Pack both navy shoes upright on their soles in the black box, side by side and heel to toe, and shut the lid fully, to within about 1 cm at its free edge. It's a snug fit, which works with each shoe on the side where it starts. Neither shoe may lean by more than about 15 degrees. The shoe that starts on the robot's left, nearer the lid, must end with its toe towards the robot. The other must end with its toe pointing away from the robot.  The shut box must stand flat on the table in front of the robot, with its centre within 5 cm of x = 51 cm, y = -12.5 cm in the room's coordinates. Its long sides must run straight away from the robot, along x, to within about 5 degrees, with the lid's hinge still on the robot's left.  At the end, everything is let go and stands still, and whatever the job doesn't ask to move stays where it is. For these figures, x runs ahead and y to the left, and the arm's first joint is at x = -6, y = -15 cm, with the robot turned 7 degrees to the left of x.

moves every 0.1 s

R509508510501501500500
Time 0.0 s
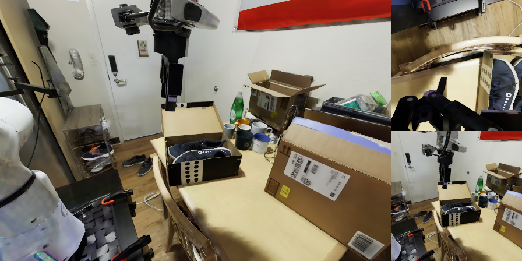C528 R483535343488599501470495595086e384460290

R517515519501502499500
R524521527502503499500
R527526533502504499500
R529527536502504500500
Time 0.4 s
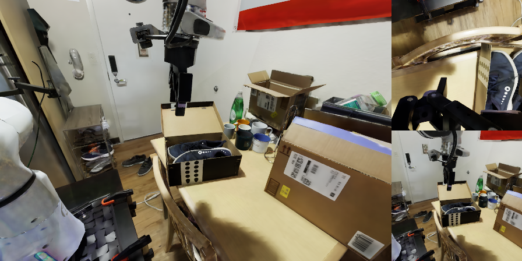C528 R488540349489599503471494596086e389458293

R529525536502504500500
R530524537502505500500
R531524537503505499500
R530523536503505499500
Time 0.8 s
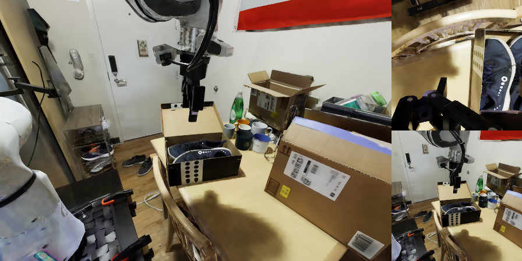C528 R496548358491599505474493596086e400455299

R530523536503505499500
R531524536503505500500
R530523536503505500500
R531524537502505500500
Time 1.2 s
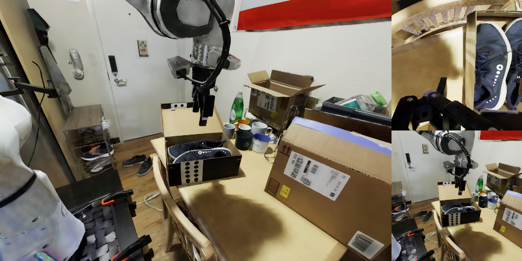C528 R504555367492599508477491597086e410455305

R531525537502505499500
R531524537502505499500
R531524537503505499500
R531524537503505500500
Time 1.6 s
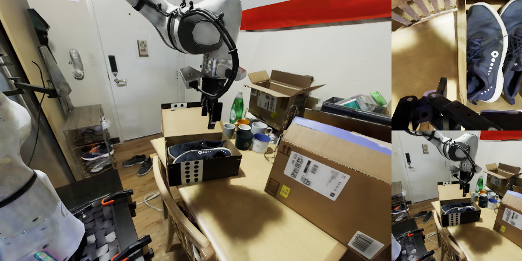C528 R513562377494599509479489597086e420456312

R531524536503505500500
R531525536503505500500
R532526537503505499500
R531525537503505499500
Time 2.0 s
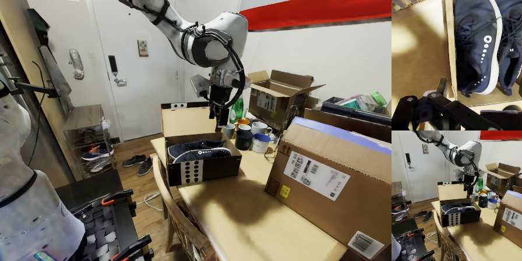C528 R521569386495599512482487598086e430459319

R530527537503505499500
R529529536503505500500
R526527533503505500500
R522530529502504500500
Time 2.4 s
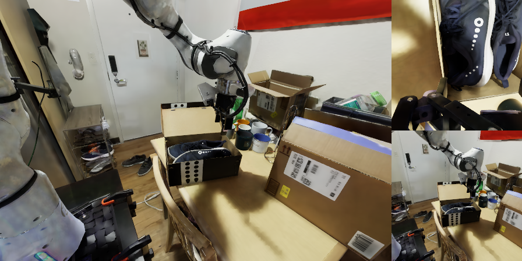C528 R528578395496599514485486598086e439464325

R517531525502504500500
R513530521502503500500
R509522516502503500500
R506519512
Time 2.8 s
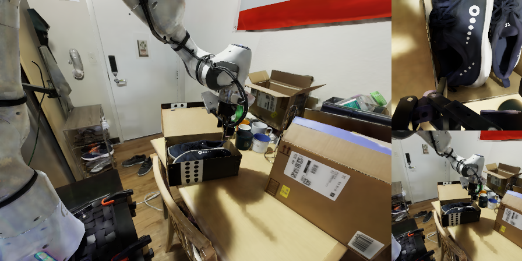C528 R531585399496599515485485598086e444468330

R504515509
R502514507
R501513507
R500512506
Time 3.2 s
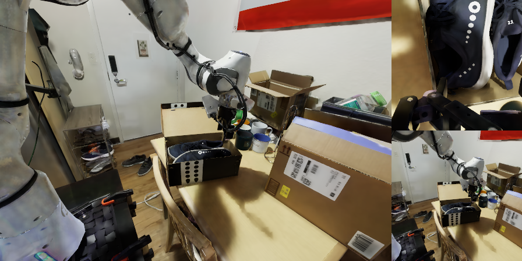C528 R532590400496599515486485598086e447470331

R500511506
R500510506
R500510505
R500508505
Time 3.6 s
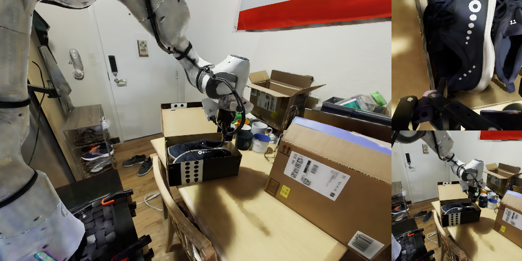C528 R532593401496599515486485598086e448471332

R500505504
R500502504
R500501504
R500500504
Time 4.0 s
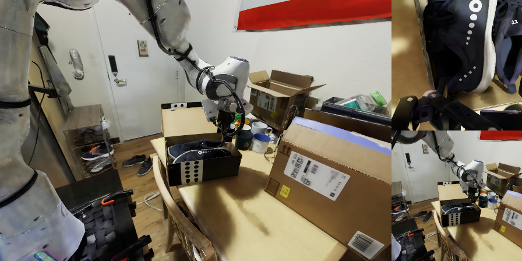C528 R532594401496599515486485598086e448472333

R500500504
R500500503
hold
hold
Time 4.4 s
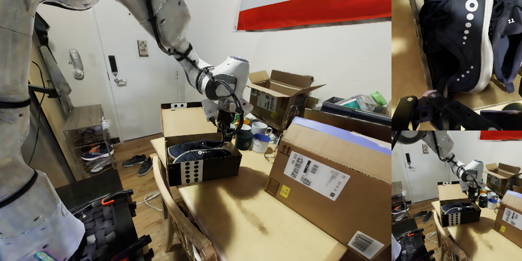C528 R532594402497599516487484598086e448472333

hold
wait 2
R500513502499500499500
R499525504498500498500
R499537505498501497500
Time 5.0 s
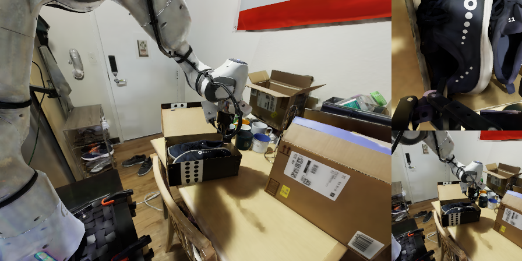C528 R532597403498599516488484598086e449473334

R498541504497501497500
R499533501497500497500
R500527498497500497500
R501521496497499497500
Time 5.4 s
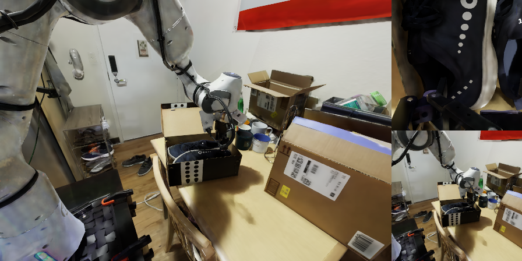C528 R531608406499599516489484598086e453477338

R501516495497499498500
R501515494
R501516495
R501516496499499499500
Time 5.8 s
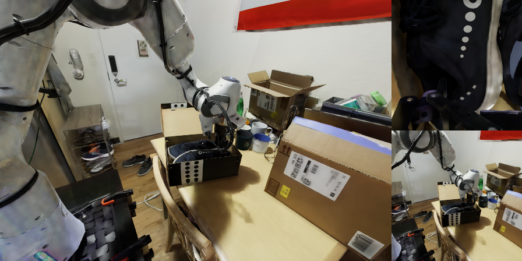C528 R531612406500599515489485598087e454479339

R502513497
R502509497
R501503498503498501482
R500499499508498503482
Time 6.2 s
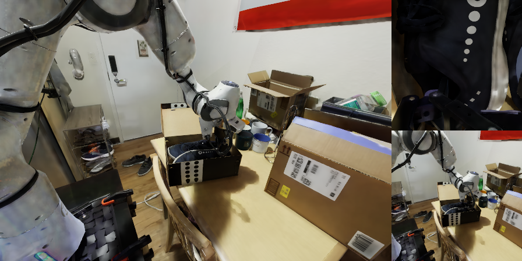C528 R531615406500599516490484598079e455480339

R499497500511496506478
R498497500513494507488
R496498501514493508486
R495499502514492509492
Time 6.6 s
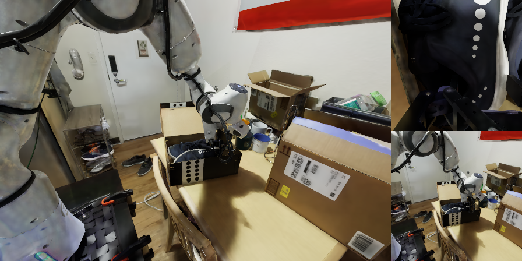C528 R532613407494596528490471595058e459481335

R494500501509493507488
R494503502506494505494
R495504501503495503495
R495505502502496502500
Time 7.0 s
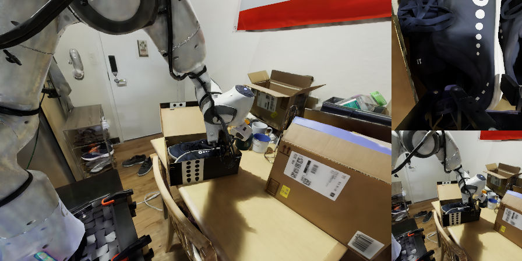C528 R532612406490594533489466593049e460481332

R495505502501496502500
R495505502501496502500
R495505502501496502500
R495505502501496502500
R495505502501496502500
R495505502501496502500
R495505502501496502460
R495505502501496502460
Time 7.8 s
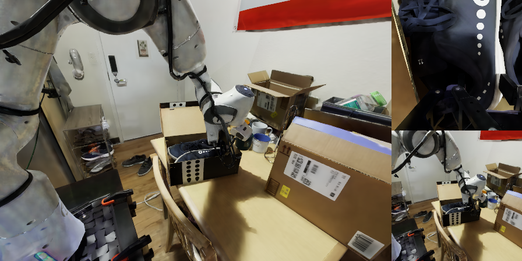C528 R532612406490594533489466593040e461481332

R494506502501496502460
R493504502501496502465
R493502502501496502470
R493501501501496502470
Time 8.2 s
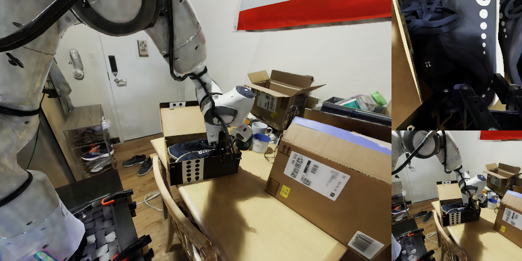C528 R532613406490594533489466593031e461481332

R493501501501496502470
R493501501501496502490
R493501501501496502490
R493501501501496502490
R493501501501497502490
R494501501501497502490
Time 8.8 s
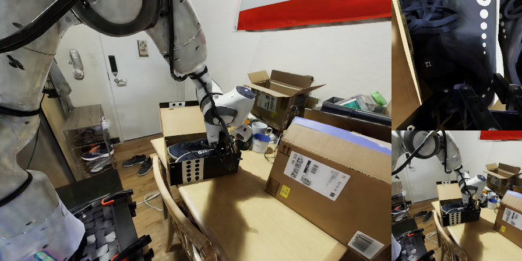C528 R532613407489593534487465593031e461481331

R495501500
R495501500
R496501499
R496502499
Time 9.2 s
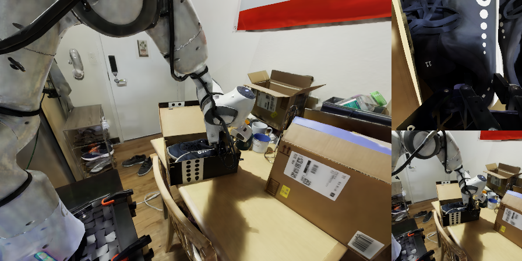C528 R531613407488593535486464592030e461481331

R497502499
R497502498
R498502498
R498502498
R498502498
R497498499507500502490
R495494500514499503490
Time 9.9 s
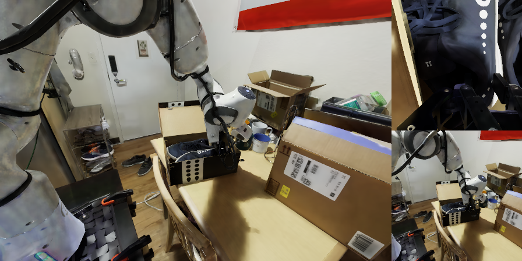C528 R531612408486592537486461591029e462481330

R494490500520499504490
R494489499522499504473
R493489500523500504475
R495489498523500504478
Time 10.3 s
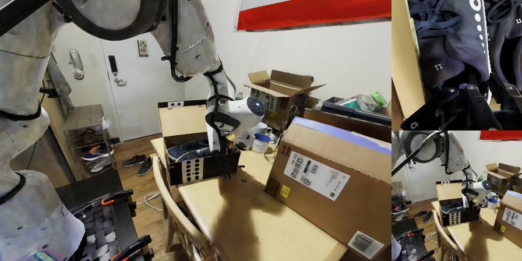C528 R529608409480579558487440579019e465482321

R496488498523501504481
R496487497523501504482
R497482496517502505484
R497478496512502507486
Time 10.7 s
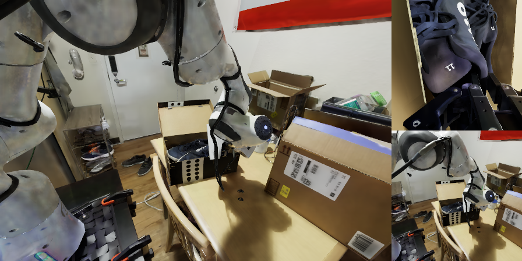C528 R527603410475562574490422562014e469483313

R498470496500503508487
R500462497491504508487
R503452497482505504490
R504445494475504500490
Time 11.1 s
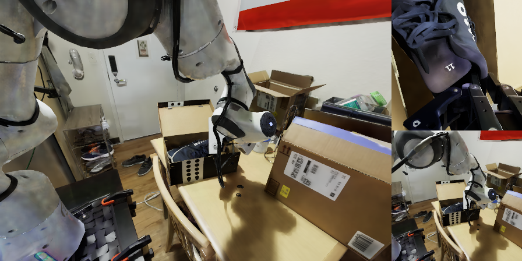C528 R525596411470561573496423563014e466481312

R504441492471503495490
R505440489470502493490
R506454488477503494490
R508469487484504495490
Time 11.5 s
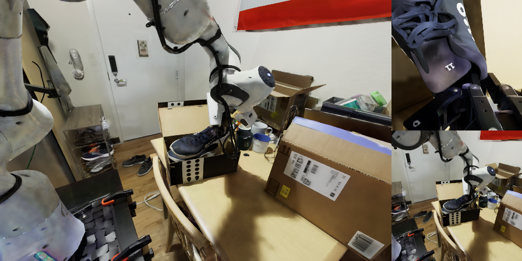C528 R523582412471577557491439578014e456472317

R510484485491505497490
R512494484493505498490
R512497485494505498490
R511496488495505498490
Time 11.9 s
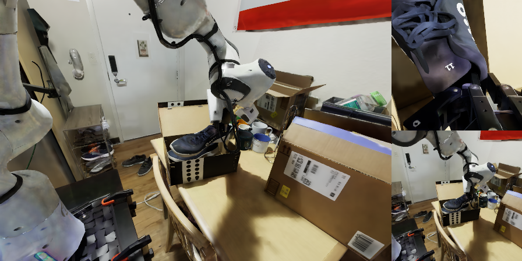C528 R524581410472579554492442581014e454471318

R508494493496504498490
R505492497497503498490
R503493500498502498490
R502496501
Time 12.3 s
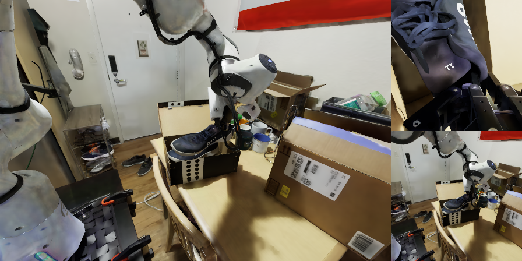C528 R525579409475581552493445583014e452470318

hold
R501503499
R501504499
R500504499
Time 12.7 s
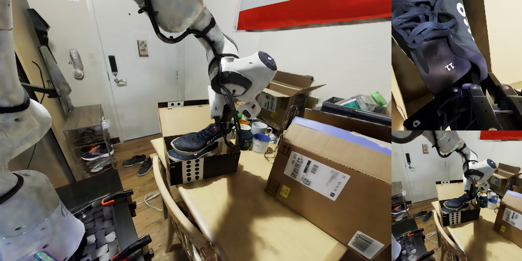C528 R526578409475582552493445583014e452469318

R500504500
R499503500
R500502501
hold
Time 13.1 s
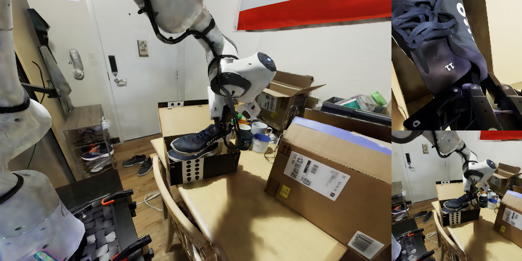C528 R526579408476582552494445583014e452469318

hold
hold
hold
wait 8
R495496504500492500490
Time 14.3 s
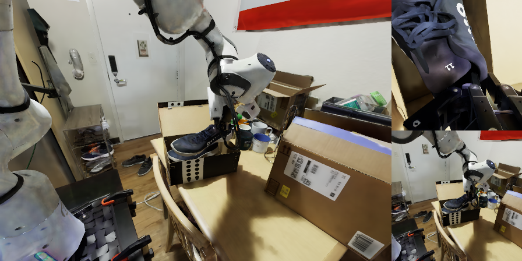C528 R525579409476582552492445583014e452470318

R490492508499484499490
R484489511498477499490
R481487513497473499490
R480488513497472499490
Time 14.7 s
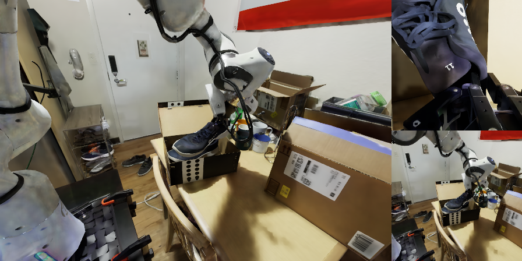C528 R521576411468584545474447581014e453471320

R480490513497471499490
R480493511497471499490
R480495509497471499490
R480496507498471499490
